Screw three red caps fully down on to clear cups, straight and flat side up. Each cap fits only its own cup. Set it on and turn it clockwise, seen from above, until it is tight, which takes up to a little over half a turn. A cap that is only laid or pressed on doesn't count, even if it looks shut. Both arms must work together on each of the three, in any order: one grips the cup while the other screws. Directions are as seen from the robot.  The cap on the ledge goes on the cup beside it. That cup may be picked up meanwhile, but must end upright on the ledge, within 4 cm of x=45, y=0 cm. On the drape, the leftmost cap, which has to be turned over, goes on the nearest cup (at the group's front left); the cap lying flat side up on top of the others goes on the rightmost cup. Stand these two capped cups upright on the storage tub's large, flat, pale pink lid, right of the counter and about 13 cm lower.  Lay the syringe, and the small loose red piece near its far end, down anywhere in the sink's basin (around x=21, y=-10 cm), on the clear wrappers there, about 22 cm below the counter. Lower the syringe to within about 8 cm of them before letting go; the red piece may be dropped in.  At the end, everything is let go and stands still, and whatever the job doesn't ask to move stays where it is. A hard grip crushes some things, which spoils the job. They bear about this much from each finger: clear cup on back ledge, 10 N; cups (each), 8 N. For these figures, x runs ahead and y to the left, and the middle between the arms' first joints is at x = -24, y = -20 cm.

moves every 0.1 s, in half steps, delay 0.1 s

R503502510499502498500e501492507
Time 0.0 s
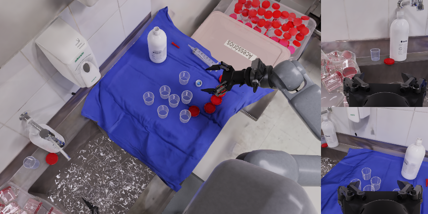C569 R541742369423558524528497596090e651708274 L415781256435529570573501568090e525758141

R513508536496506495500e505468527
R525518573494514490500e507438554
R533530603491518484500e503414584
R531546623487522482500e491402610
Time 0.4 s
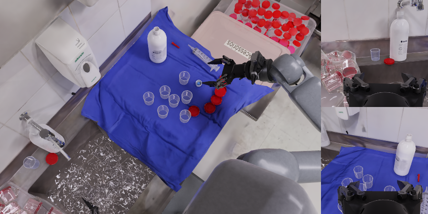C569 R545744379427562528535498594090e651700282 L415781256435529570573501568090e525758141

R529564636485526479500e476402629
R525586634485526476500e458414639
R518604626484526475500e442434642
R514620609482526476500e432458637
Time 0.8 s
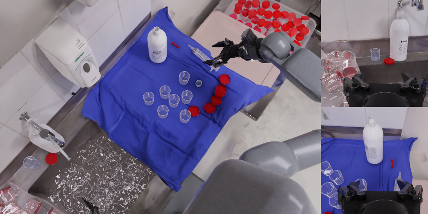C569 R552757407443574535553501585090e646683305 L415781256435529570573501568090e525758141

R513630583483524477500e429480621
R515626558485520479500e436498597
R513604536489516483500e449508573
R508568519492510491500e468510543
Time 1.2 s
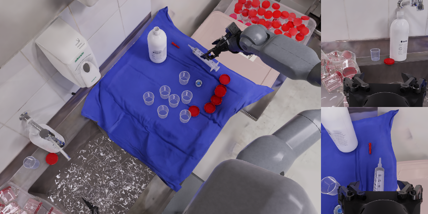C569 R555780424461584536567500574090e634679326 L415781256435529570573501568090e525758141

R504530505496502495500e486506517
R503506503
hold
hold
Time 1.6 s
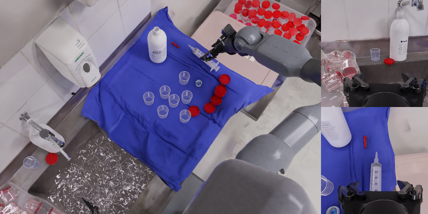C569 R556786426464587535569500572090e631680331 L415781256435529570573501568090e525758141

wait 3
R495510497500504500492
R488520495500508500492
R484520490498504501484
R483520499498500501484
R487522509500500500484
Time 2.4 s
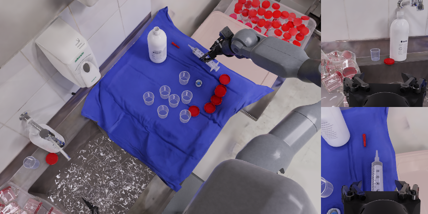C569 R555789425466587536572500570077e630681332 L415781256435529570573501568090e525758141

R485526510501500502484e481502521
R487528509500500503484e480502520
R494528508499500498489
R492518506500500500495
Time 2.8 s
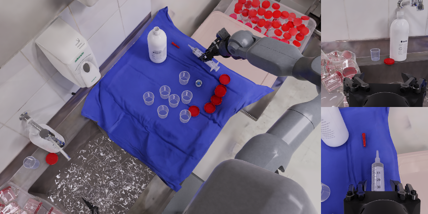C569 R553794427466587536572500570056e627682336 L415781256435529570573501568090e525758141

R491508502
R497504503501500502492
R500502503500500500492
R500502500500500500484
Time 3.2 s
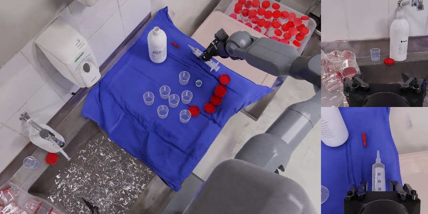C569 R552796428465587536572500570049e626683337 L415781256435529570573501568090e525758141

R500500500500500500484
R499500498500500500484
R499500498500500500484
R500500500500500500484
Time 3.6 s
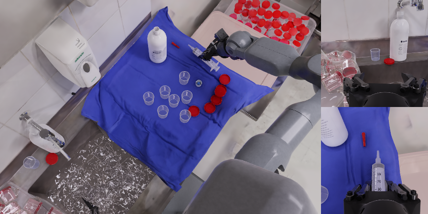C569 R552796428465587536572500570031e626683337 L415781256435529570573501568090e525758141

R500500500500500500492
R500500500500500500492
R500488500500500500492
R500476500
